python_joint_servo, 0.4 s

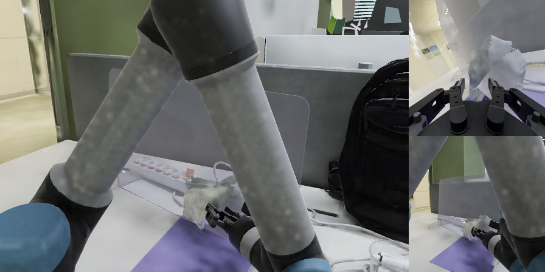R joints -243 -56 124 -73 -24 -151, 454 -100 100, 63 78 -4, 70 -58 -41, 46. Camera -283 -409 555, 86 41 -31, 43 -90 0
arm.servo_j([-4.241, -0.973, 2.156, -1.273, -0.422, -2.638])
arm.gripper.move(0.046)

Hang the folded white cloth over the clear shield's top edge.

arm.servo_j([-4.248, -1.025, 2.196, -1.195, -0.336, -2.322])
